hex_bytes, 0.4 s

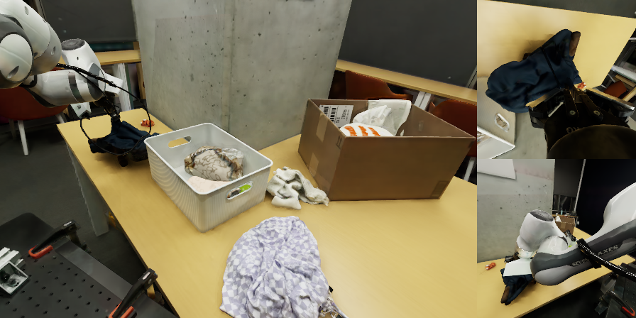R -458 445 972, 2 87 48, -64 -36 67, 10. Camera 616, 4 52 85, 100 -7 0

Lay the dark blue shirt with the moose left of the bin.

7FF8007F68027F87FD6F0
